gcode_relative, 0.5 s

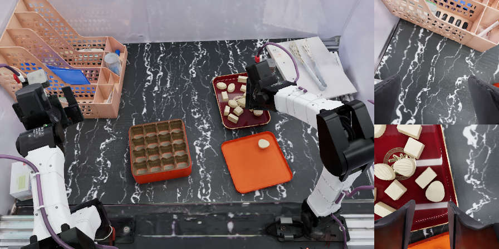R 398 -193 72, 65 -11 -75, -10 -99 6, 44. L 265 412 214, 77 33 -54, 40 -92 0, 91. Camera -222 25 929, 53 2 -85, 0 -100 -3

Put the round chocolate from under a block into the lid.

T1 G91 G1 X-0.1 Y-0.2 Z0.3 A-0.1 B0.2 C0.0 S43.9
T2 G91 G1 X0.0 Y0.0 Z0.0 A0.0 B0.0 C0.0 S92.2
